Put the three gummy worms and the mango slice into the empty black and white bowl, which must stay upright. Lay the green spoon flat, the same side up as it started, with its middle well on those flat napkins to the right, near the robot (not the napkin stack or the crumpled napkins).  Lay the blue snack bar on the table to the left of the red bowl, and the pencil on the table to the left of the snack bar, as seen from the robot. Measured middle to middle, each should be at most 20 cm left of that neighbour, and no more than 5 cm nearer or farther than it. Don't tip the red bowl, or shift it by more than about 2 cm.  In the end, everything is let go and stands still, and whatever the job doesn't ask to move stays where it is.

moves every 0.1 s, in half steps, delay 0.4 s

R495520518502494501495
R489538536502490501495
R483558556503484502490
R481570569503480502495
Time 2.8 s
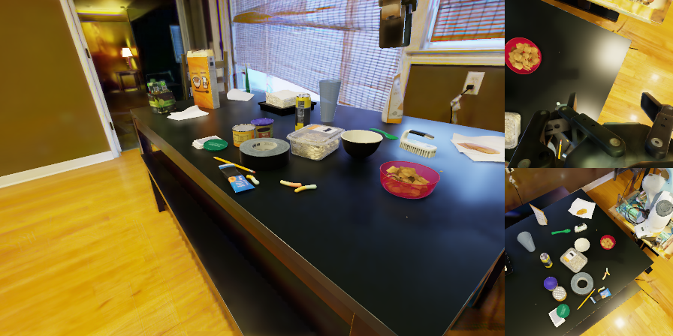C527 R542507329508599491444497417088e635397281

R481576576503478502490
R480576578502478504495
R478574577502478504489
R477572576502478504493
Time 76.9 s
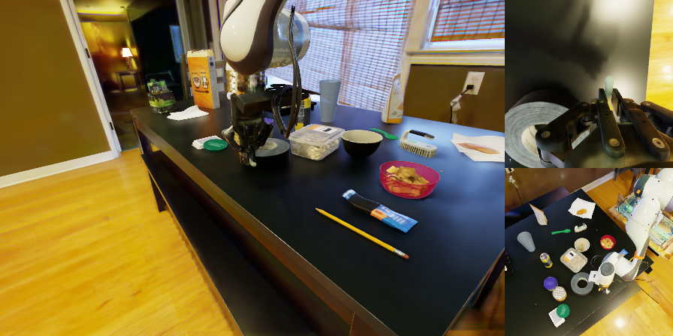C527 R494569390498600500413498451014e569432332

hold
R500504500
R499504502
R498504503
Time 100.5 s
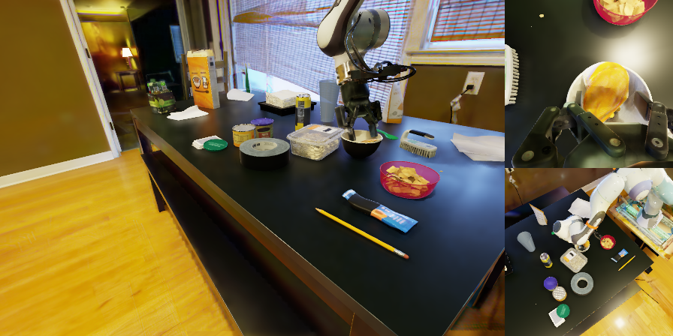C527 R578569418515589457405500468073e594434356

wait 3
R501476498
R501452498502502501500
R513448513508504503496
R530450524514508504500
R550466540517510504492
R561482552517510504500
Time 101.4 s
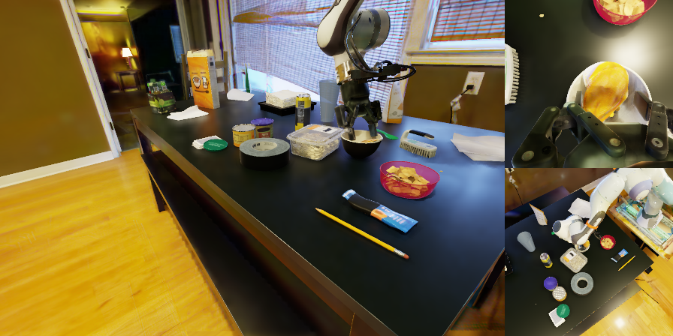C527 R578568418515589457405500468073e595434356

R567494558515508503494
R567502563514506504500
R562504567512506503500
R559504570512504503500
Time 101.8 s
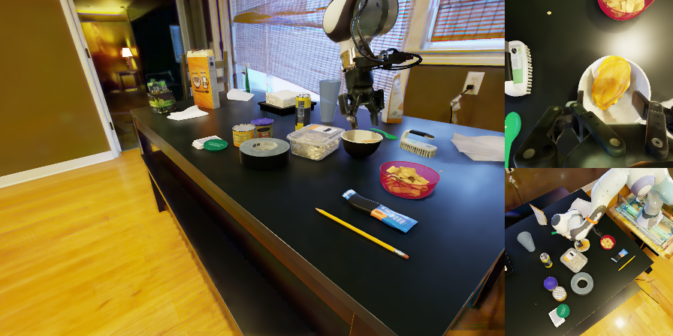C527 R581561424511592463404500471067e598429354

R558506576512504503495
R556510582512504503495
R557514585512504500493
R557518588512504500500
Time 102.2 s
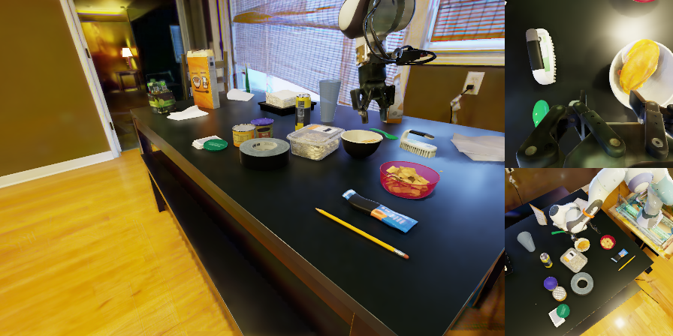C527 R592560433508595470403500475062e602429355

R556522589513504502494
R553524587513504502500
R539522568512504500500
R534522561512504500495
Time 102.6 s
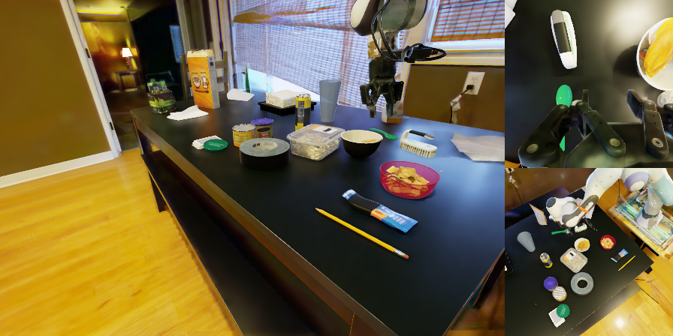C527 R601559443505597476403500478056e606430358

R528522556512504500495
R525520552512502500500
R526520548510502499500
R517518535506500499500
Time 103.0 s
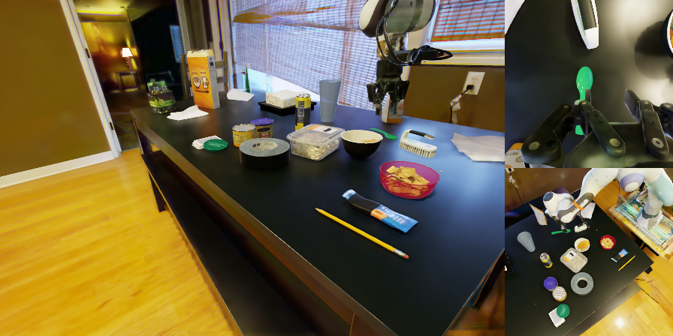C527 R609560453503598483402499481051e609433361

R512520532507502500492
R511522531510502499492
R512522529512504500493
R512524525512504500500
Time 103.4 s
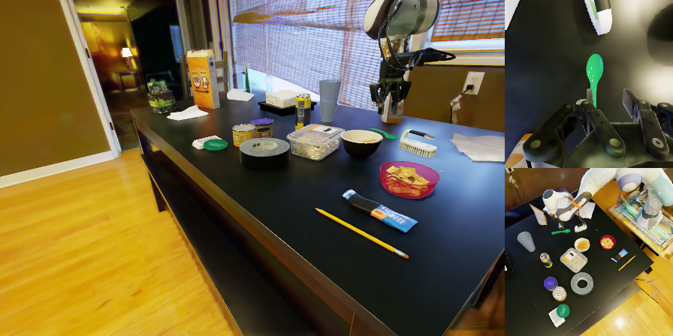C527 R613560459502599488401500483046e611435363

R514524519512504500500
R513524516512504500500
R510522511507502500500
R507518504
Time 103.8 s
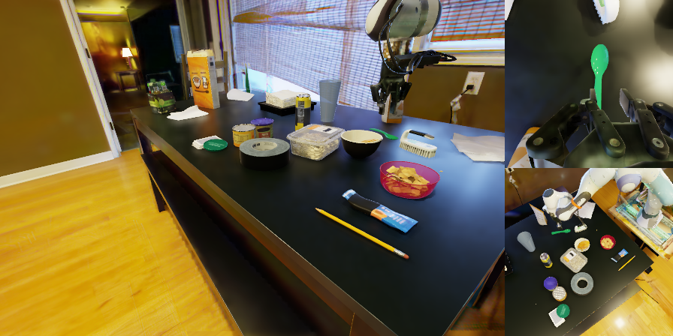C527 R614561463501600494401500485038e612436363

R503514502
R501514503
R501514503
R502514501
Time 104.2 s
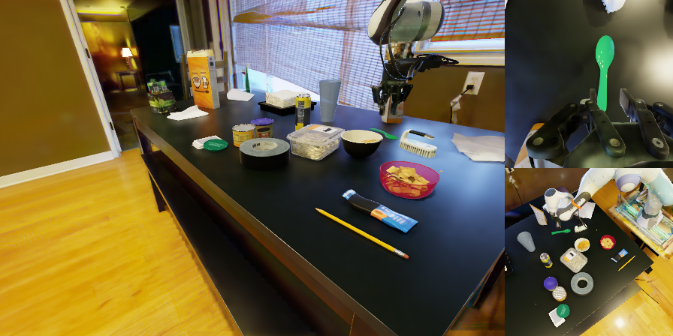C527 R616563465500600499401500488038e612436363

R502512501
R499510502
R499504502
hold
R498498503
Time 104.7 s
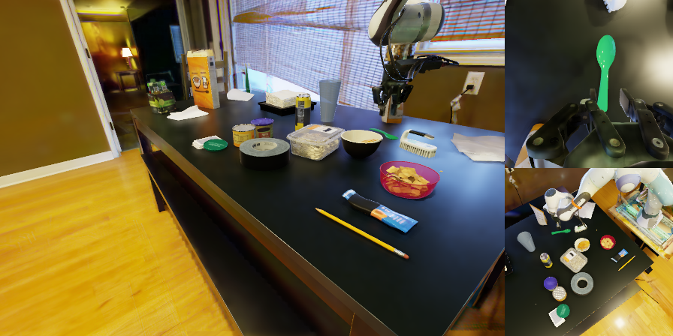C527 R616564465500600499401500488038e612437364

R498498503
R498498503
R498498503
hold
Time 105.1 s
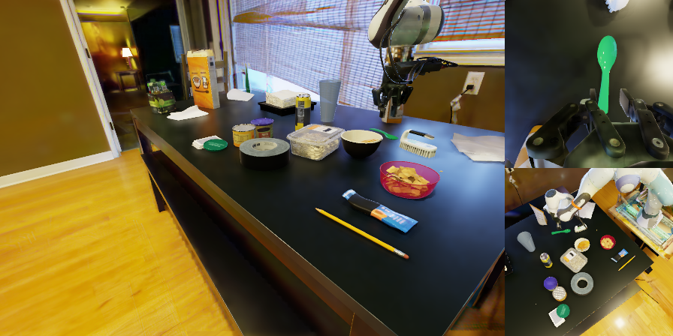C527 R617565465500600499401500487038e612437364

hold
hold
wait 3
R498528496
R495554497
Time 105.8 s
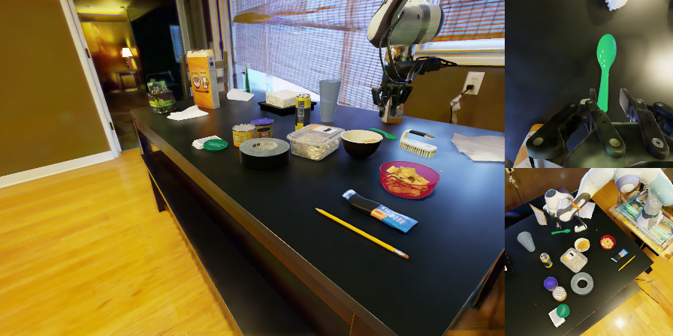C527 R616565465500600500401500487038e612438364

R493578496500502500500
R493592500
R493576503
R493554507
R495530511
R495516511
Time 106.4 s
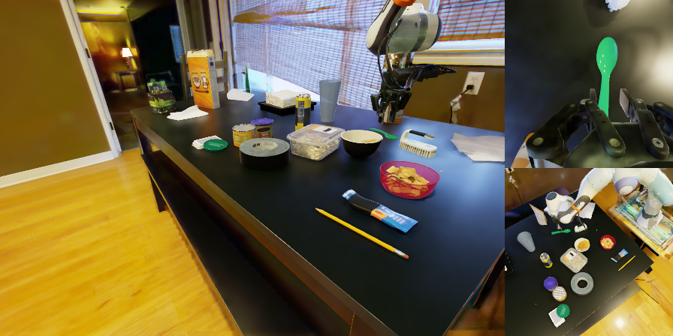C527 R616571464501600499401500488038e611440366

R496508509
R496506507
R497504505
R497504505
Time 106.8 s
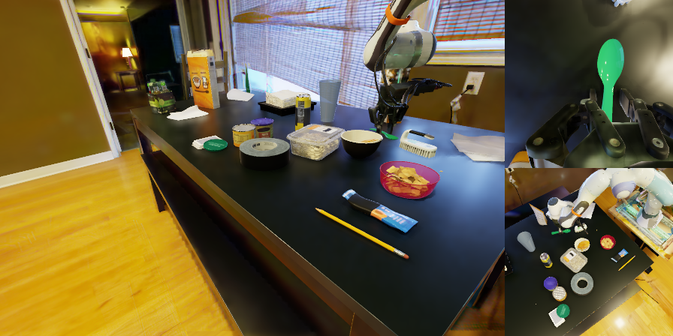C527 R616580464501600498401501488038e610446368

R497502505
R497502505
R498502503
hold
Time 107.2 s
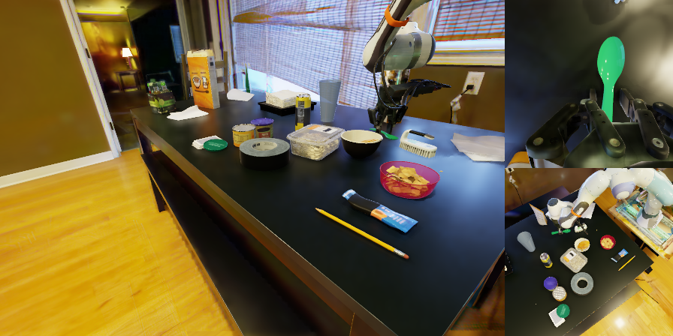C527 R616581464501600499401501487038e610447369

R500502500502502501462
R500502500500500500462
R498502499500500500465
R498500499500500500476
R499482497500500500484
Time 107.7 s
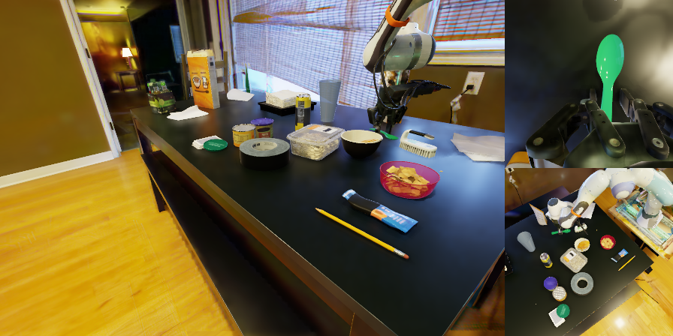C527 R615581465500600499401500488037e611447369

R499462497500500500484
R499436497500500500484
R501414496
R503426488
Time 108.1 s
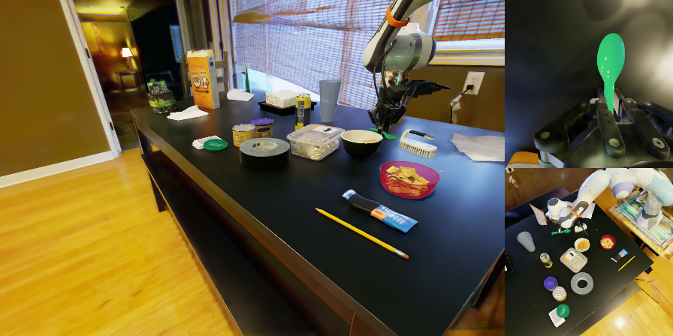C527 R615582465500600500401500488016e611447369

R505448477494500498490
R509470468492500497490
R512484467492500495490
R512488467492500495490
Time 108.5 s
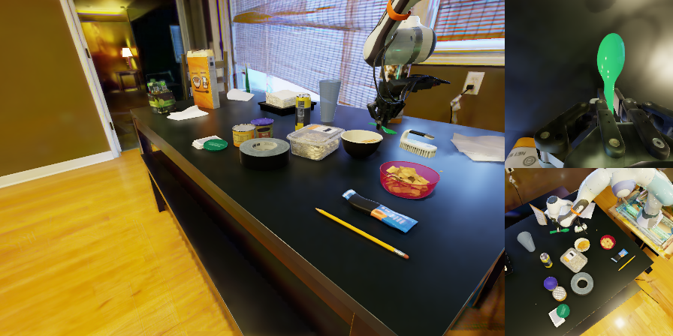C527 R614576468499600503401499488016e611445368

R511488469493500496490
R509486475493500496490
R505486482
R501490491
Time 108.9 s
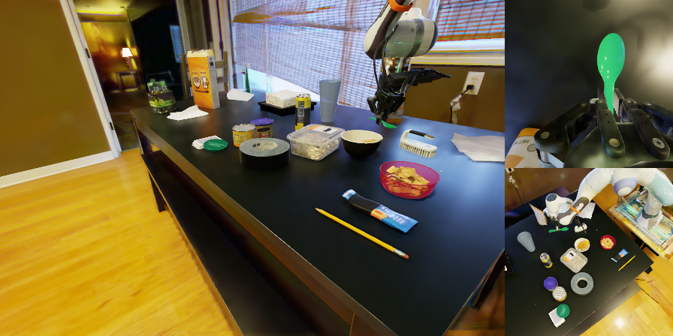C527 R614572468498600503401499488016e612442367

R498496496
hold
R499504502
R502504504
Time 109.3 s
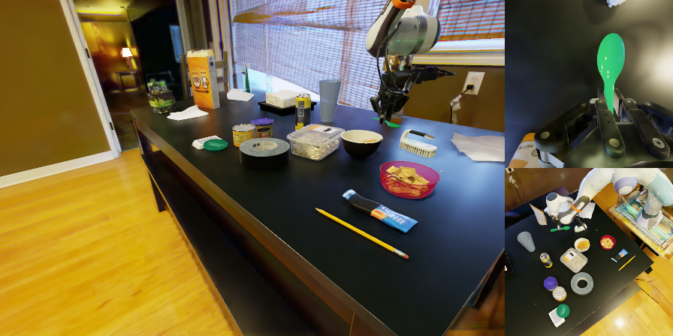C527 R615571465500600500401500488016e612440366

R502502504
R501502506
R499502504
R499502504
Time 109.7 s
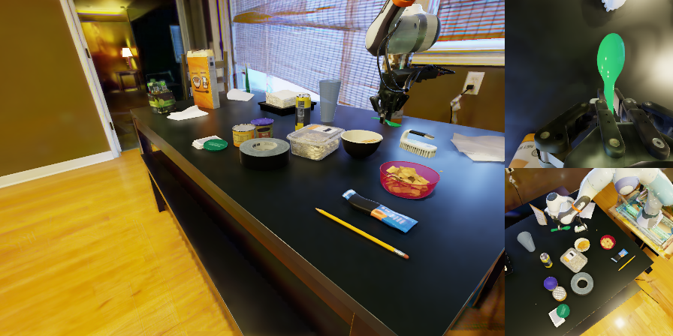C527 R615570464500600499401500488016e611440365

R499502504
R499502504
R504488501
R511472498
R530462484
R544454469
R561460451
R569468438
R574478434
R574484434502494504490
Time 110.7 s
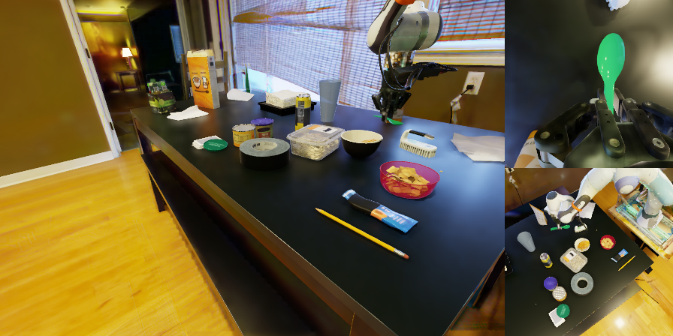C527 R617568464501600500401501489016e612438364

R575490437505494503490
R572492437505494503490
R571492439505494503490
R570490441505494503490
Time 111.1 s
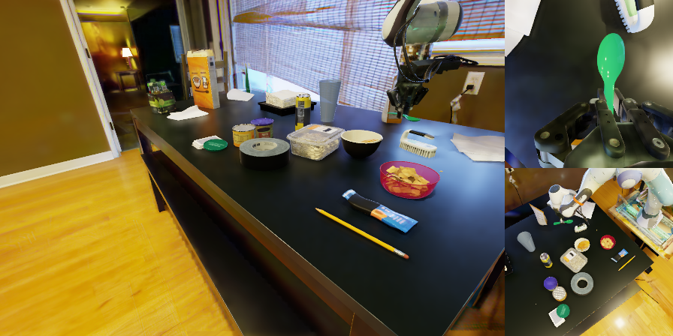C527 R628564458501600498400501491016e615432361

R569490442505494503490
R568490444505494503490
R568490444507494504490
R569492445508494503490
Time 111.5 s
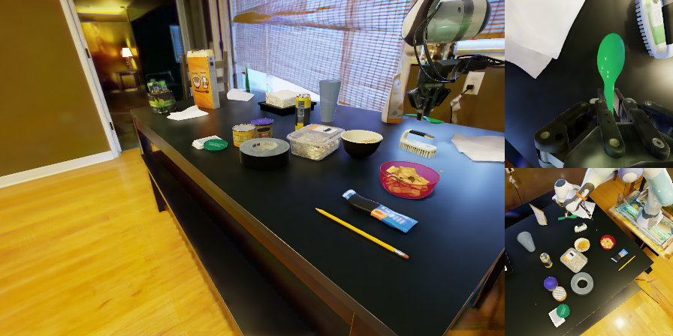C527 R640564449501600497400501491016e620427359

R569494445508494503490
R569496445507494504490
R568500447507496504490
R567504448507496504490
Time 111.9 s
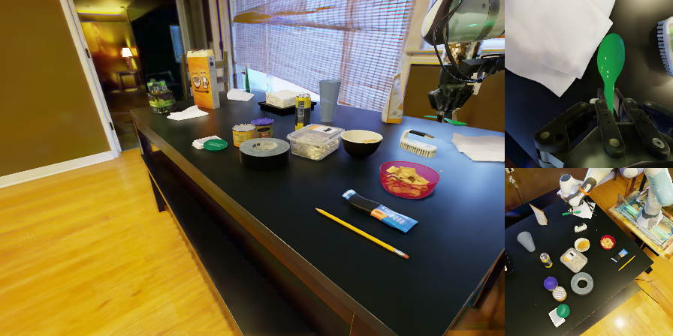C527 R651564441501600497400501490016e624424356

R565510452508496503490
R564514453508496503490
R559524457508496503490
R550528464508496503490
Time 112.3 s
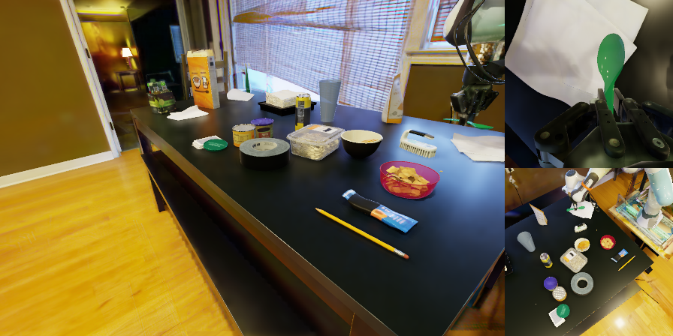C527 R663565433501600497401501490016e629422354

R537526476508496503490
R522534488508496503490
R513536499508496503490
R508538503508496503490
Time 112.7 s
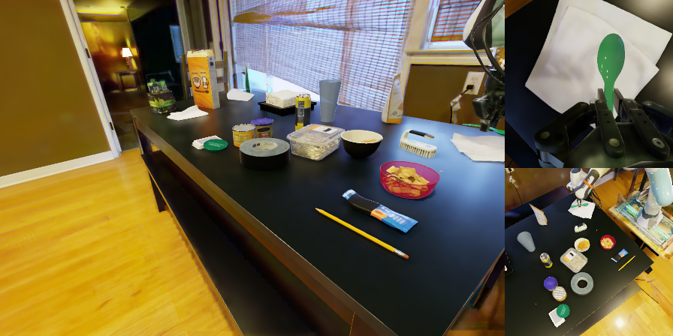C527 R674568425501600497401501490016e633421353

R508536505508496503490
R506526509506496502490
R505524510506496502490
R505522515509496501490
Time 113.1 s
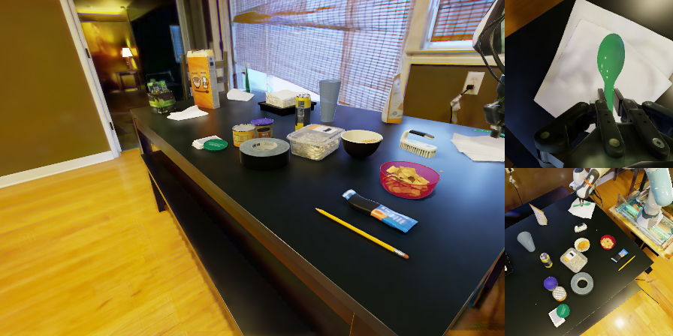C527 R678572421501600497401500490016e636423354

R505524518509496501490
R505526518509496501490
R506524516508498503490
R505518518508498503490
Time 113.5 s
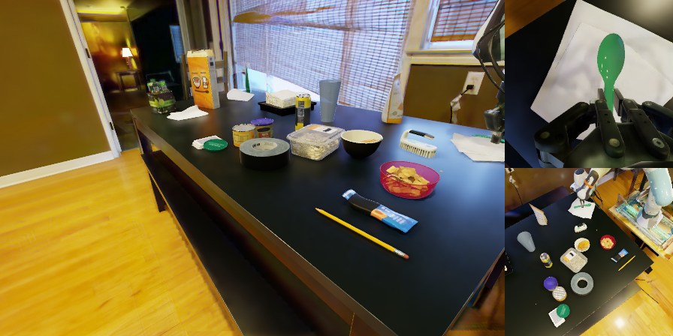C527 R678576419501600496401500489016e637424355

R507512519506498502490
R506508520506496502490
R506506520507496500490
R505506518506496502490
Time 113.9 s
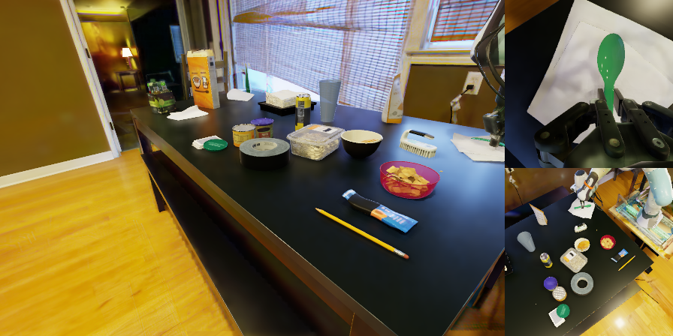C527 R678578419501600497401500489016e637426356

R505508515506498502490
R503508509504498501518
R503506507503500499518
R501502503502500501518
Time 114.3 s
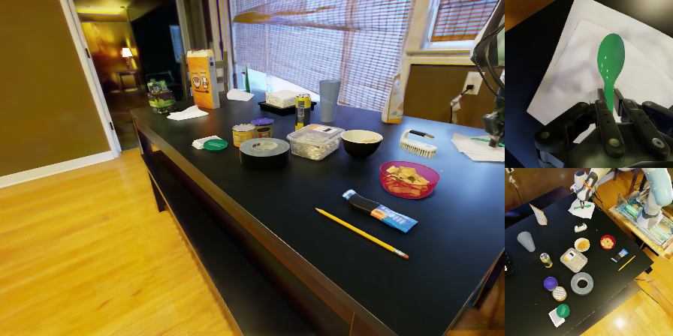C527 R678578420501600498401500489016e638426357

R499500502500500500510
hold
hold
hold
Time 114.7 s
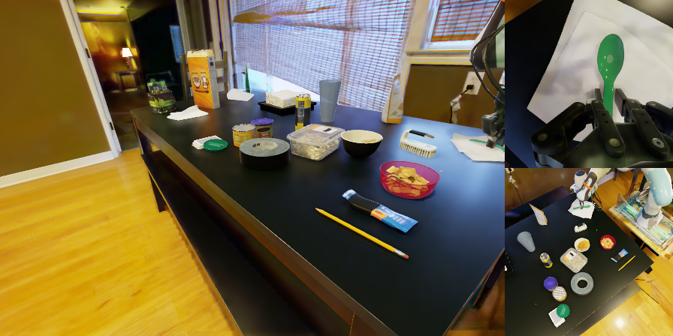C527 R679580421500600500401500488029e639427357

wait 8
R497466498
R498432496
R490394493500500500510
R478366486497502501510
R453352474496502502517
R431348462496504502508
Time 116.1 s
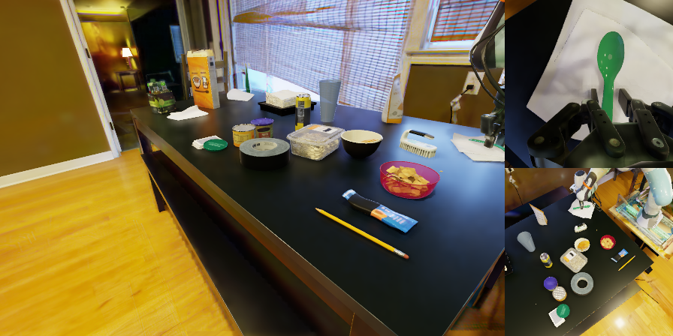C527 R679579422500600501401500488035e638426357

R411356454496504502514
R401368450496504502507
R399378446496504502513
R401386447496504502506
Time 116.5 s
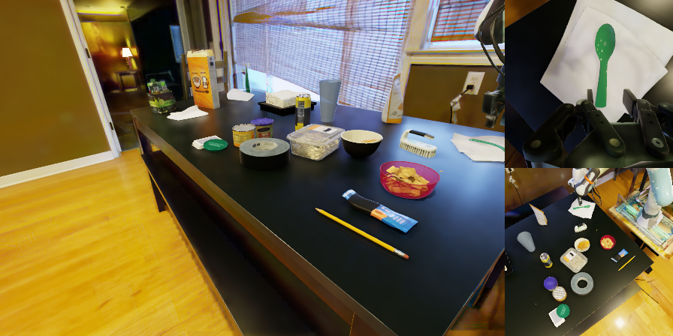C527 R677562425501600502401501486050e635418349

R405390447496504502513
R407390449496506499507
R409390450496506499515
R409390452497506501509
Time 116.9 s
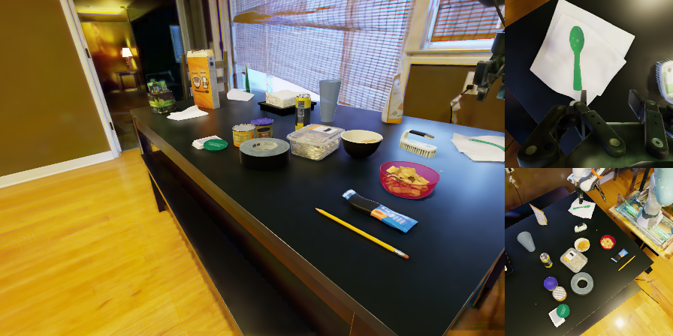C527 R663543423500600502401501486064e630407334

R411394454497504501514
R414398456498504499506
R443428460497504498506
R470460466
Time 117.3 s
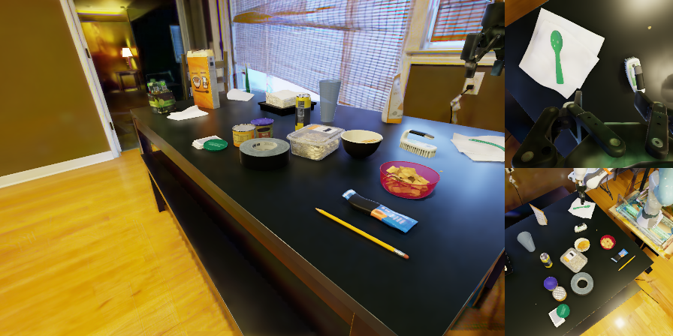C527 R648528420500600501401500487078e628400320

R495486471497504498500
R506500476495504497500
R507502478495504497500
R508500481495504497500
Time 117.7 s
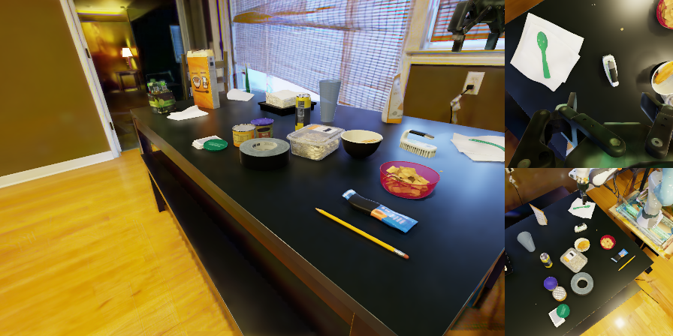C527 R636514417499600502401499487088e629397309

R507498486
R505496489
R504496493
R502496497
